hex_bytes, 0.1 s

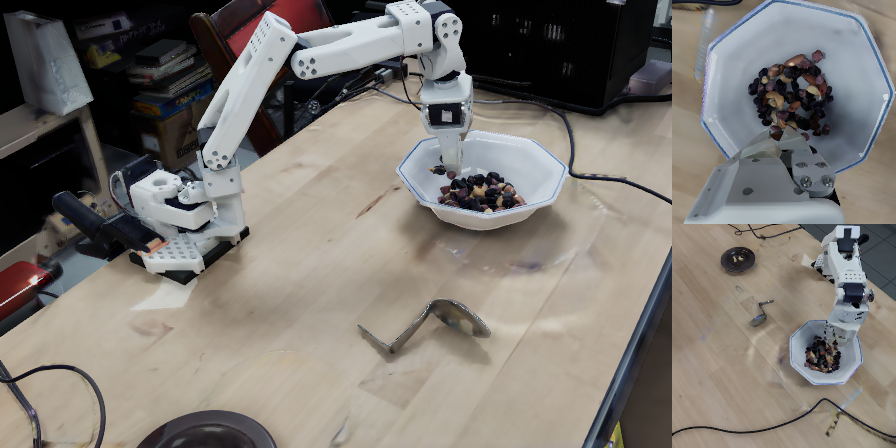R 99 375 644, 12 99 3, -24 6 -97, 16. Camera 430, -4 57 82, 100 7 0

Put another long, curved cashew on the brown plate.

800800800805809800E72
